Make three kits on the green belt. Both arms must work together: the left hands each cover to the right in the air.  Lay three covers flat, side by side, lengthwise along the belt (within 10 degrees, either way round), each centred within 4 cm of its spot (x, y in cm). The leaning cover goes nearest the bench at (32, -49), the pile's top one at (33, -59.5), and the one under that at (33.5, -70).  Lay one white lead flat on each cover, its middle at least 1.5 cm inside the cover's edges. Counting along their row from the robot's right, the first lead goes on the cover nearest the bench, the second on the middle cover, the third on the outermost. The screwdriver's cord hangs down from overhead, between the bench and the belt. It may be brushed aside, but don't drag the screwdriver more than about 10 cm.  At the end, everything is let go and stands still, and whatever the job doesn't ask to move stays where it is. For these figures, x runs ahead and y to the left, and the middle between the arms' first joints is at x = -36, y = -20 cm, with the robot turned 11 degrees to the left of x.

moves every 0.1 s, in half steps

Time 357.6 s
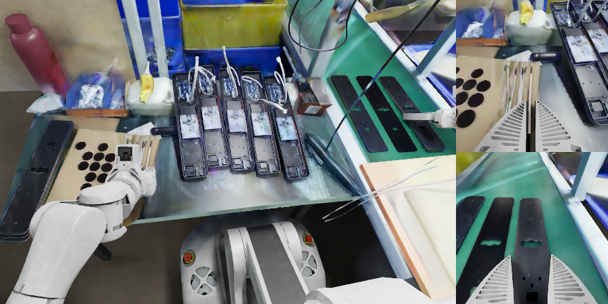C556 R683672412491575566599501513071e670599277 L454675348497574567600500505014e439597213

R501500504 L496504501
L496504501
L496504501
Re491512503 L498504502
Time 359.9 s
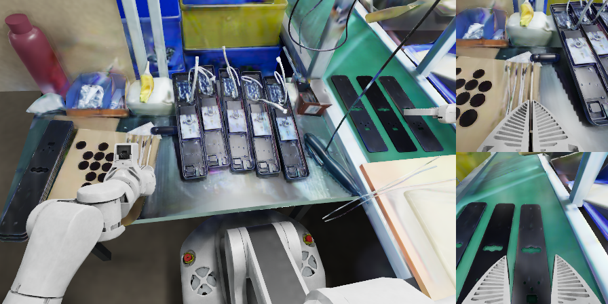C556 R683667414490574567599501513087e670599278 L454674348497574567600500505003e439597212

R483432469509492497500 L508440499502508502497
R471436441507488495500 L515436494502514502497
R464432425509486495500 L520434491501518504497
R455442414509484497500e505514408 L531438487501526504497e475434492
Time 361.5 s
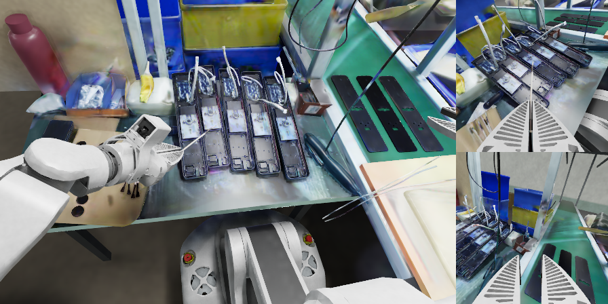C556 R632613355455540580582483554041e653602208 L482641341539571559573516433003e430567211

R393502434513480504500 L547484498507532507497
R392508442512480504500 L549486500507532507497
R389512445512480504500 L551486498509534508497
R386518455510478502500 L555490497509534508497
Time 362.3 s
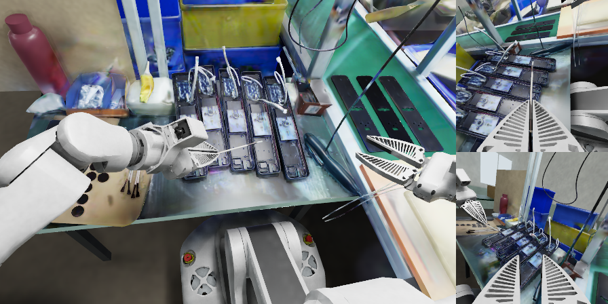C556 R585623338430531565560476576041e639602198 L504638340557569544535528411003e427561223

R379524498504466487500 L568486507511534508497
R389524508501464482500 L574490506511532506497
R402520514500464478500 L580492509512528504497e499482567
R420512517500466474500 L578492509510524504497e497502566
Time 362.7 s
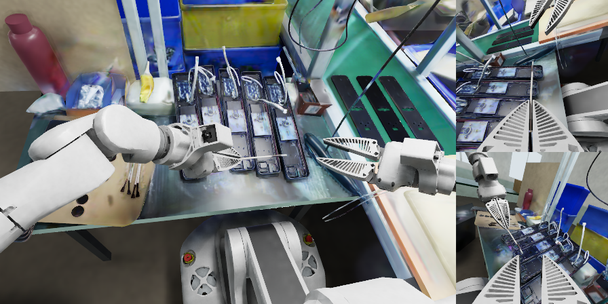C556 R564629339422542546537471588041e654609219 L518641338563570534517531406003e427557235

R433506515501468470500 L576464529515522505497e491528565
R445502513503468470500 L565456537515518505497e491554557
R457498513503470468500 L561456538515514505497e493576554
R471496514503474468500 L546454538514510502497e498570538
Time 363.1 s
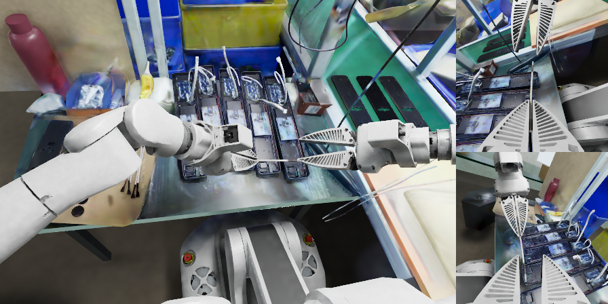C556 R553630340424558529510467594041e667608252 L528640340565570531508534406003e426565243

R481494515507476469500 L525454534512504500497e501546518
R490492514506482477500 L506482513506500501497
R496490513505488483500 L502494502
R498494510504494490500 Le503526496
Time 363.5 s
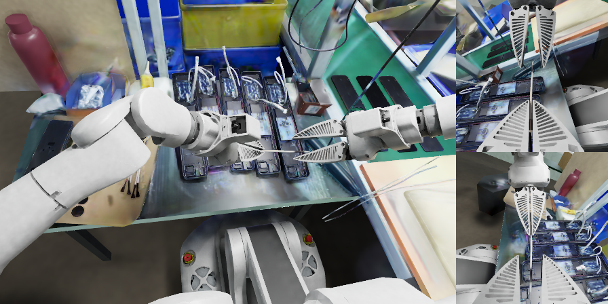C556 R551630341431569522494464593041e671599273 L530636342565569533507538408003e426571245

R501494508 L499498504e503526496
hold
hold
hold
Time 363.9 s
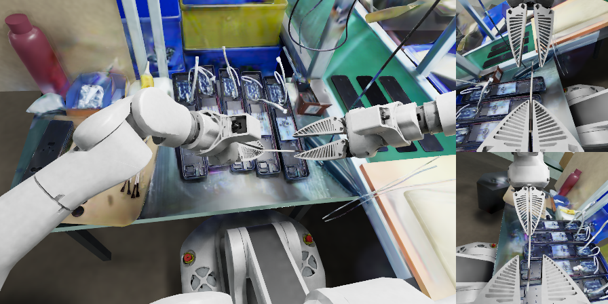C556 R551629342431569522493463593041e671597274 L530636342565569533507538408003e426573245

hold
hold
hold
hold
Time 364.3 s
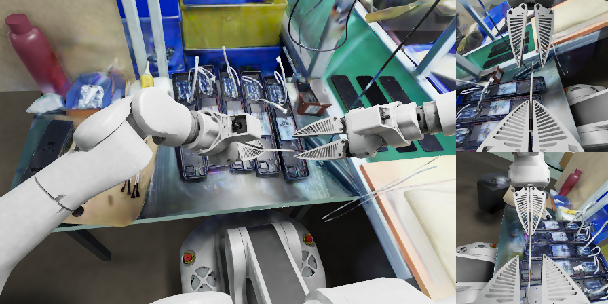C556 R551629342431569522493463593041e671597274 L530636342565569533507538408003e426573245

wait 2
R487516504
R474532508
R473530514
R473524516e483520517
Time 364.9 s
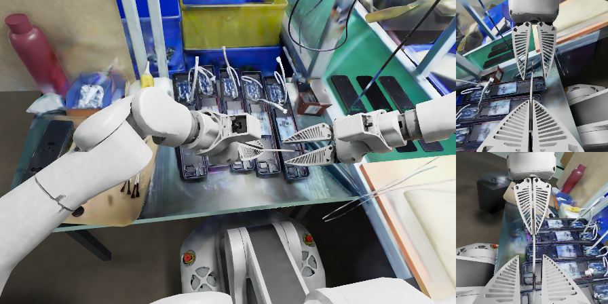C556 R547637342431570521493465593041e671598277 L530636342565569533507538408003e426574245

R483508515504500501460e486520510
R494492511504500503460
R501496506502500500481
hold
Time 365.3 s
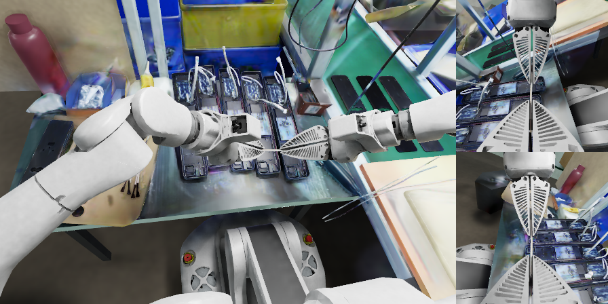C556 R545637344431569522494464593003e669600278 L530636342565569533507538408003e426574245

hold
hold
hold
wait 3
L498500502500500498528
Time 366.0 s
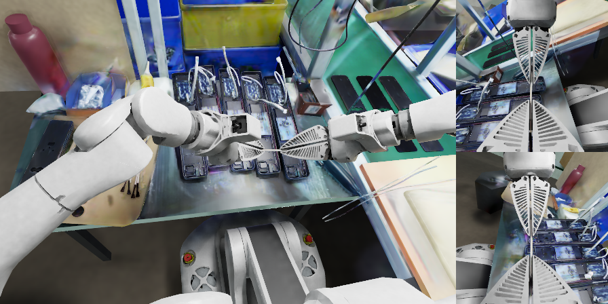C556 R545637344431569522494464593003e669600278 L530636342565569533507538408007e426574245

L498500502500500498528
L500500500500500500519
hold
hold
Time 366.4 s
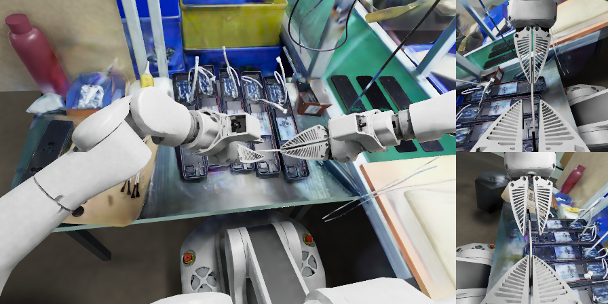C556 R545637344431569522494464593003e669600277 L530636343565569533507538408029e426573244

hold
hold
R520488489499506504497 L495482491
R540476480499512508498 L488464484
R562484441490518513498 L467472480494494497500e503516460
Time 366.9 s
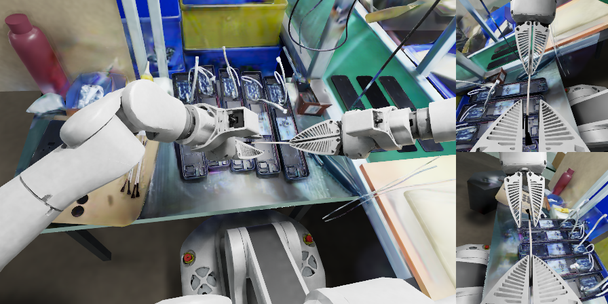C556 R552630344430566529501460592003e670601267 L527630342564568535508539408029e426572241

R583480428487524518498 L448484483490488496500e506536448
R598480421487528520498e462538275 L435500491489478494500
R602478424488530522497 L423504499489472494500
R604472432492530523497 L421514501487470492500
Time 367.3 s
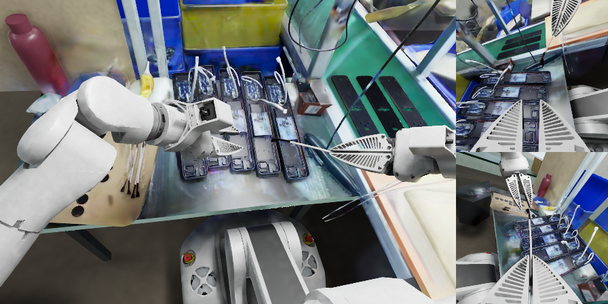C556 R572622332429557540523465591003e662606228 L513627342561568541523534409029e428578231

R609470441494532521497 L421514509487466492500
R613468452494532521498e402444334 L427516512489464494486
R616468460497534520498e411428366 L428514517491466494486
R624476472497534518498 L434516518491466494494e505506481
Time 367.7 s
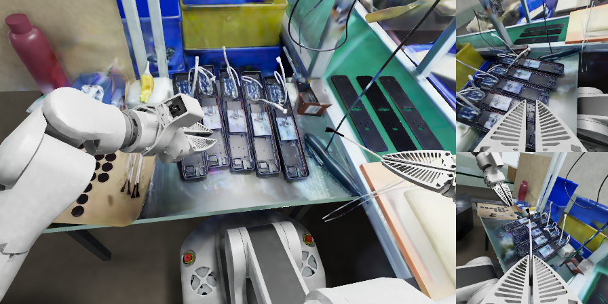C556 R595615324432548555547471583003e643598197 L498629345552569550546527415014e430582224

R627474480497534518498 L434516521491464494500e504506487
R630476501497536518498e475448455 L440518519491466494500
R629482515497534516498e503446470 L442516521493466495500
R624496533494532513498 L443514523493464493500
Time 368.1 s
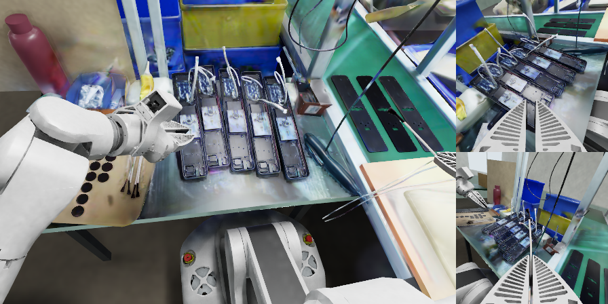C556 R622610326442542570569480570003e638591190 L484633350541570558567520429014e431585223

R617496552494532513498 L447516524493464493500
R603506574492530511498 L449518524493466493500
R589514590490528509497 L449518526495466493500
R564524604489524508497 L449520528495466493500
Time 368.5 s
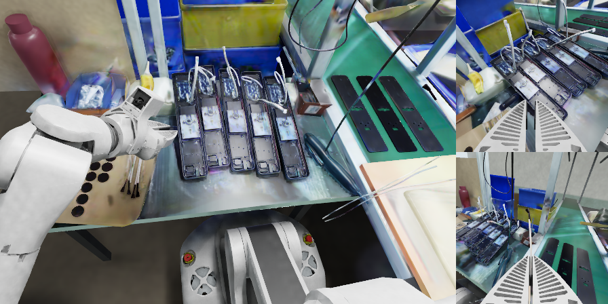C556 R641612339454542578582488555003e647592195 L474637354529572563582515445014e432591225

R549530611487522508498 L453522527495466491500e511530522
R525540618485520506498 L453524529497466491500e498500514
R509546619485518504497 L449530528495466493500
R489552616483516503498 L445536527495466495500
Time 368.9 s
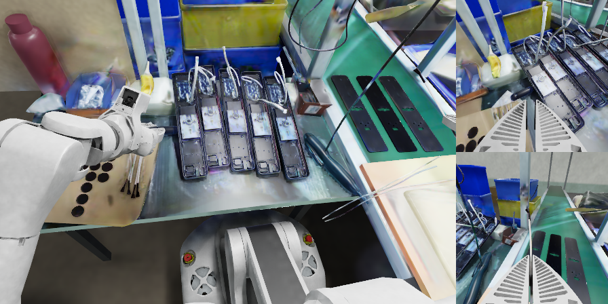C556 R649622365466550580592498540003e664597217 L463644360515573567595508469015e433594229

R481556614483516503498 L444538529497464493500
R468558608482514501498 L448548530497466491500
R464558606482514499498 L450556530497466491500e519538521
R457562600483514495498 L459560528499470492500e514526514
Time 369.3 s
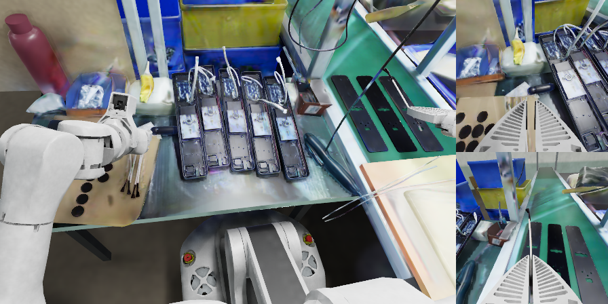C556 R642638386475561575596504528003e670602244 L452655366501574567600504493015e436600233

R456562596485516495498 L463560528499474492500
R459564590485516493498 L473562518499482494500
R465564589483516491498e499482628 L477554516501488496500e496492497
R481552578489512492498e495482603 L490548509500494498500e487478494
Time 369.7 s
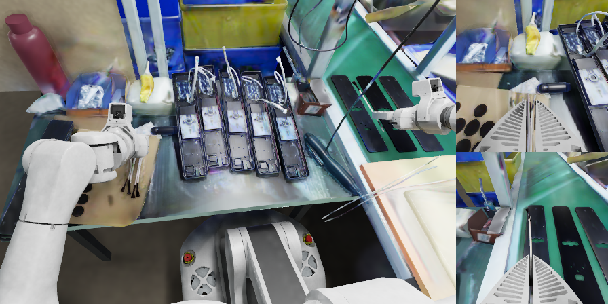C556 R633659400486573567598503518003e670603267 L447667370496574567600500505015e437602234

R503532569497510491498 L494540501
R501532541499506496498 L498522500
R500524522 L498506500
R501516508 Le492486497
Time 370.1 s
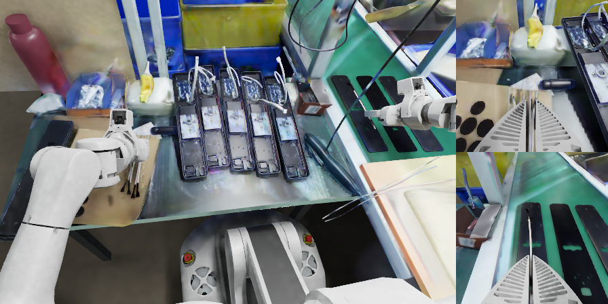C556 R633666406490575566599500514003e668603275 L447671370496574567600501506015e436600234

R498508502 Le492486497
hold
hold
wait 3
L504502503
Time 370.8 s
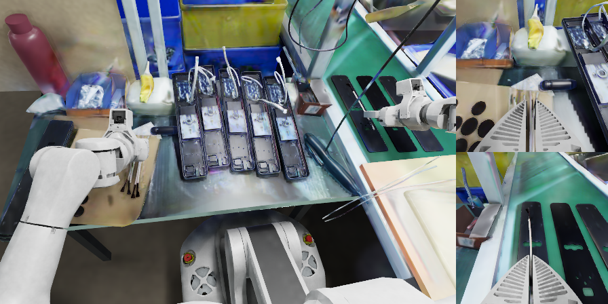C556 R633667407490574566599501514003e668604275 L446671370496574567600501506015e435599234

R502500500 L507504507
R502500500500502500497 L504500513
R502502500 L502498514e494490509
L502498512e492488509
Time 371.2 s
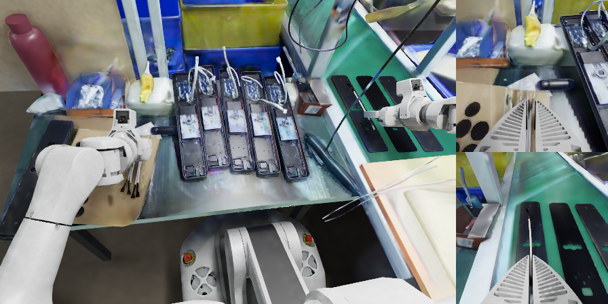C556 R633667407491574566599500513003e667604275 L448672371496575566600500505015e435599236

L500496512
R500502498 L502498512
R500502498500502500498 L500498512
L500498512
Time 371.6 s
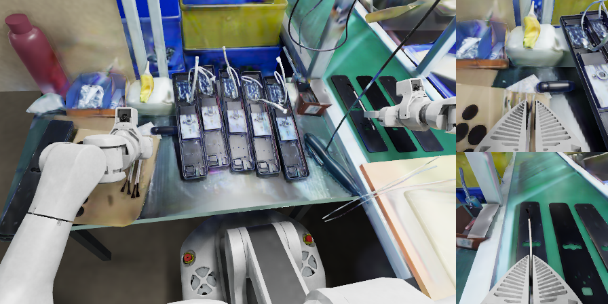C556 R633667407491574566599500513003e667604275 L449673373496575566600500505015e435598238

R500502498 L502498512
L502498512
R502502500500502500498 L500498512
R502502500 L500500514e496494510
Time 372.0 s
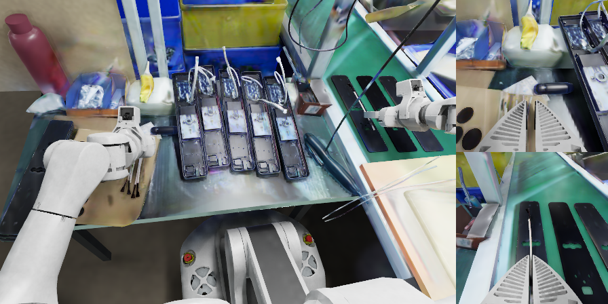C556 R634667407491574566599501512003e667604275 L450674374496575566600500505015e435599239

R502502500 L500500514e496492510
L498496514
L500496510
R502506500 L499498508
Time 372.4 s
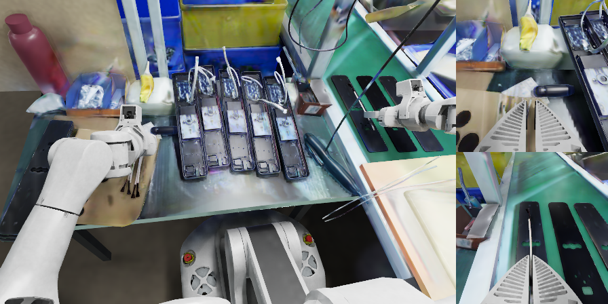C556 R633667407491574566599501512003e667605274 L450674376496575566600501505015e434598241

R502510500 L499502504
R502514498 L499504504
R502514498 L497506504
R502516498 L498506502
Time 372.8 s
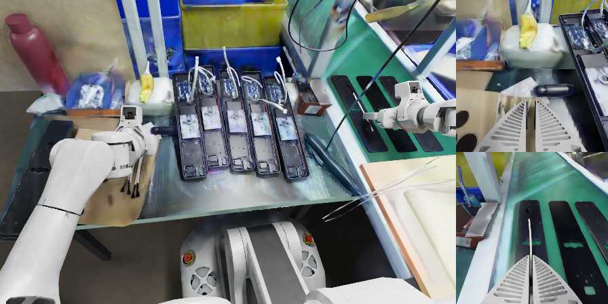C556 R633669407491574566599501512003e667605274 L450675376496575566600500506015e435598241

R502514500 L498506502
R504510501 L498506502
R504504501 L498504502
L498504502
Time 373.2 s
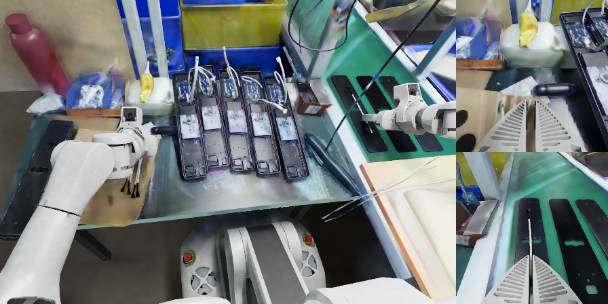C556 R633671406491574566599501512003e667605274 L450676376496575567600500506015e435599241

L500506502
L498506502
L498504502
L498506500
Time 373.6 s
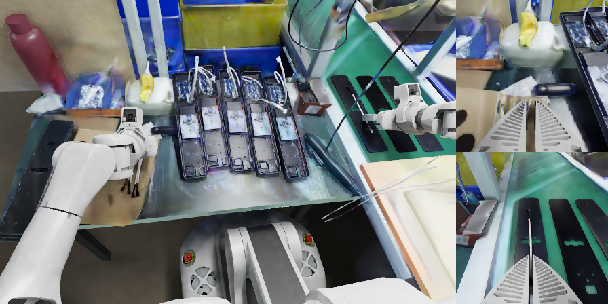C556 R634671406492574566599501512003e667605274 L450677377496574567600500506015e435599241

R500500500 L500500500
hold
hold
hold
R500500500500500500524 L500498500
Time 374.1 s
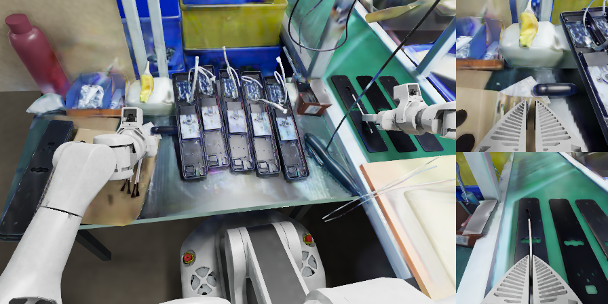C556 R634671406491574566599501512006e667606274 L450677377496574567600501506015e435599241

R500500500500500500524 L500494500
R500500500500500500516 L507496495500504500500
L511496492500508498500
L510496487502512500500
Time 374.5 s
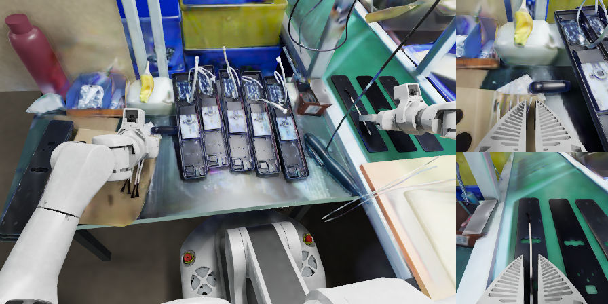C556 R634671406492574566599501512025e667606274 L453676375499575567600500501015e434597240

L508496487502512502500
L508496487502510502500
L510494489502510502500
L510496489502512500500
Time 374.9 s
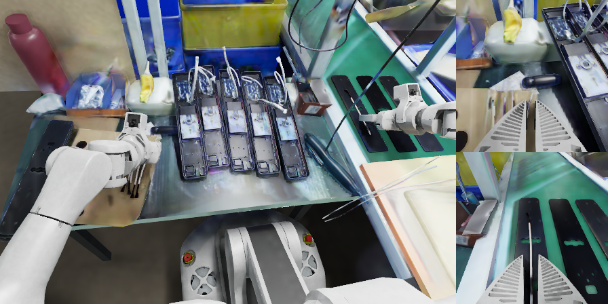C556 R634671406492574566599501512025e667606274 L455676372504575566600500494015e433594238

L508494489502512500500
L495496479500506502500
L487496469
L488498462
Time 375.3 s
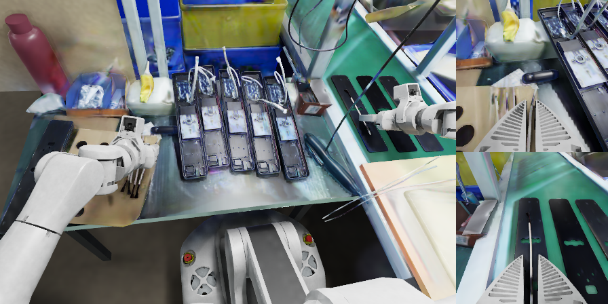C556 R634671406492574566599501512025e667606274 L454675368506574567599501490015e431590233

L491504456
L495506446
L498506439
L503508458
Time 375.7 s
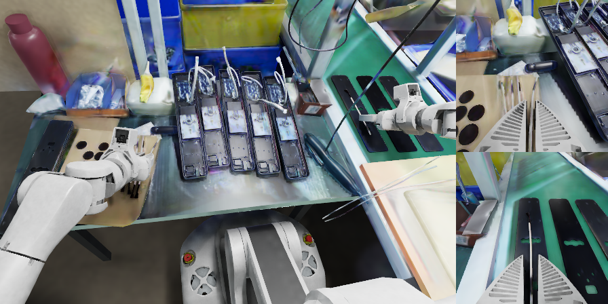C556 R634671406492574566599501512025e667606274 L453675358507574566599500490015e431586224

L502510462
L496498465
L498504461
L502506474
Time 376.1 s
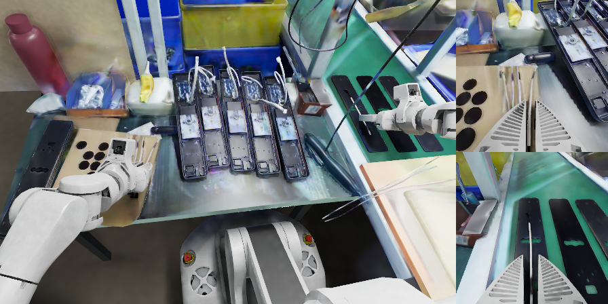C556 R634671406492574566599501512025e667606274 L453676351507575566599500489015e432585217

L501502482
L496496485
L496498485
L498498488
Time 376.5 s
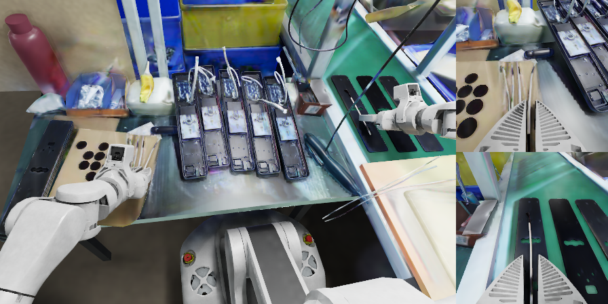C556 R634671406492574566599501512025e667606274 L452676348507575566599500489015e433585214

L499496492
L499496494
L499498496
L497502495
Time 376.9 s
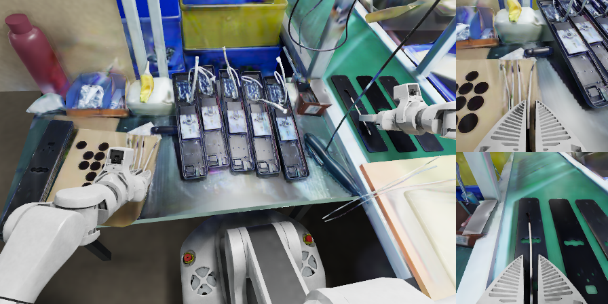C556 R634671406492574566599501512025e667606274 L453676346507575566599500489015e433584212

L497502495
L499502496502502500485
L498502498502502500485
hold
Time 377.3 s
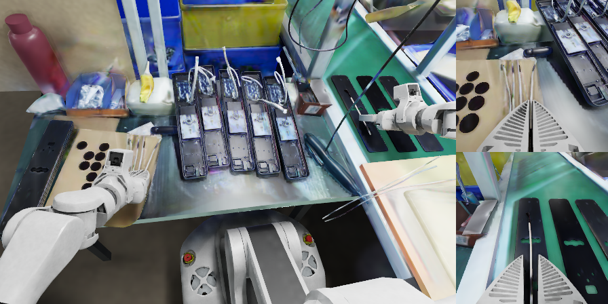C556 R634671406492574566599501512025e667605274 L453676345508574567599500489004e434584211

hold
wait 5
R500478500 L498482500
R500456500 L498464500
R499436484504496499500 L507448497500504500496
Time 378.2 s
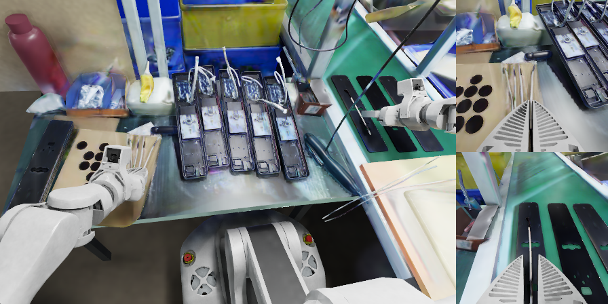C556 R634663407491573568599501512025e668604273 L452671345508574567599500488004e433583210

R499426469509492495500 L511440494500508502496
R499426443509486495500 L524434492500516502496
R500422427509484495500 L532432489502520502496
R504432414509482493500 L543436487503526505496
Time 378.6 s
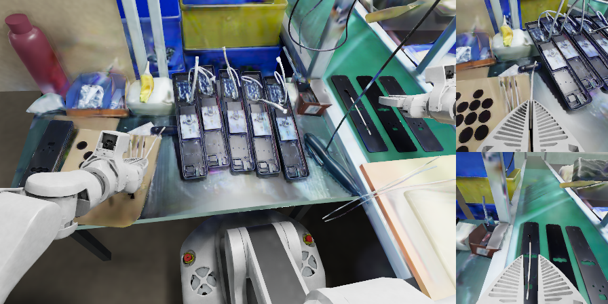C556 R635643401488566574598497518025e672600264 L455658345513573567598502480004e433578208

R503436409511480496500 L547440485503532507496
R502438403511480498516 L547452487503534509496
R498440398512480498516 L548462490503534509496
R489446395514480498509 L552466494505534507496
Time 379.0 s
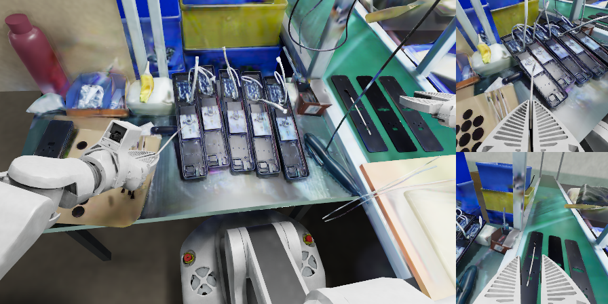C556 R636623382477556580594489534039e670600240 L466647342526573564589507455004e432571207

R479448391516478501500 L553470497507534507496
R465456391518476503500 L553474497507534507496
R455466389519474505500 L555476497507534507496
R438480395519474505500 L555478497509534508496
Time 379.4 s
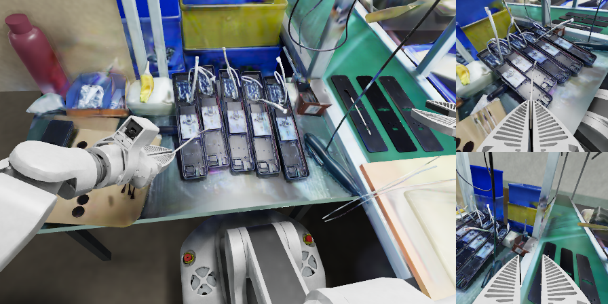C556 R627613361461543581586484549040e660598212 L477642341537571559576514436004e430566209

R427490403517474505500 L557478499509534508496
R410504416515474505500 L559480500509534508496
R405512428515474505500 L557482499509536508496
R396518442512474504500 L561488498507536507496
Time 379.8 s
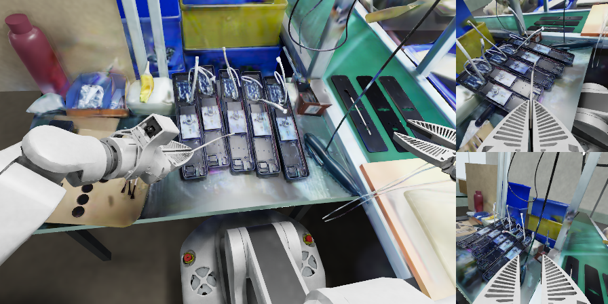C556 R607615344444533576575480563040e644596195 L488639340548570553557521421004e429563214

R394524454510474502500 L563490500509534508496
R386530465508472499500 L564488503511534508496e493494539
R385534475507470497500 L569488501511534508496
R384532489504466490500 L570482507513534506496
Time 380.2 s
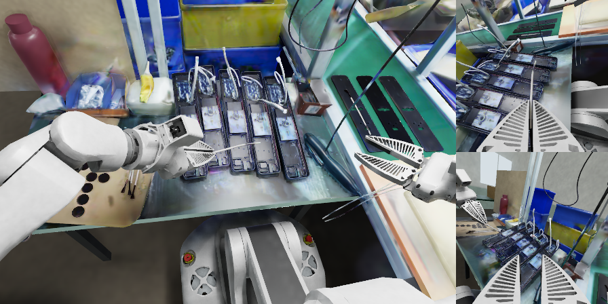C556 R584622337430531565560476576040e644597197 L502638340556569545537528411004e428561222

R384530501502464486500 L576490504511536506496
R393528509501464482500 L580492505511534506496
R406522515500466476500 L584490508511530506496e500478573
R426516518501468472500 L584492508509526506496e497502570
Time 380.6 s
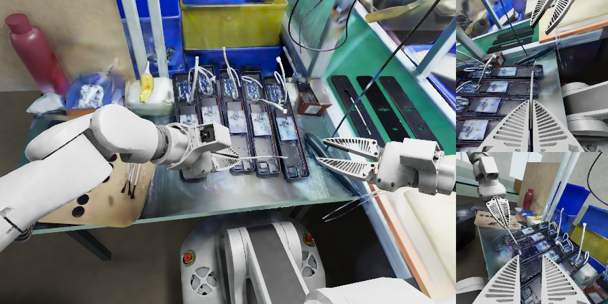C556 R564628339422542546536470588040e660604220 L517641338563570534517531406004e427557235

R437508516501468472500e567518673 L580466529515524505496
R449504514501468470500e556498677 L571458538515518505496e490550561
R461500518503470468500 L566456539515514505496e493578556
R471496516506474466500 L553456537516512503496e497576542
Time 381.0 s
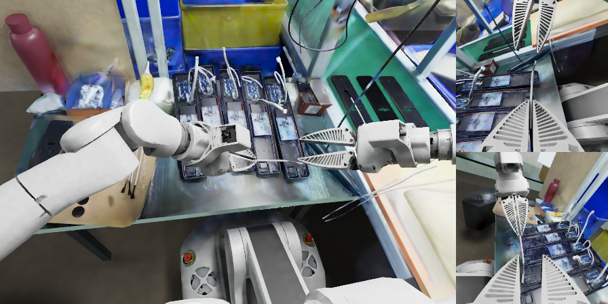C556 R554630340423556531513467593040e670604249 L526642338564570531510532406004e426563242

R481494515505476468500 L533454532514508500496e500554524
R491494515506482475500 L511472518506502499496
R499492516507490481500 L501492504
R500494510504496490500e497484540 Le502524498
